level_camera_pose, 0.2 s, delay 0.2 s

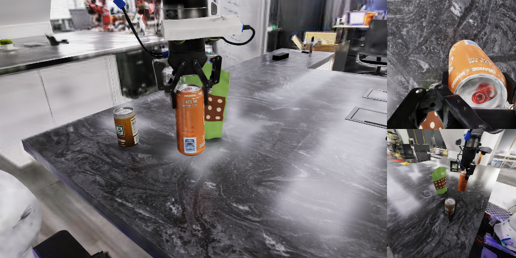R -16 209 551, 0 100 -2, -97 0 -24, 67. Camera 372, -2 45 89, 100 3 0
R496552388500600498403500476067

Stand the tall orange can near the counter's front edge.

R490558384500600500405500468026
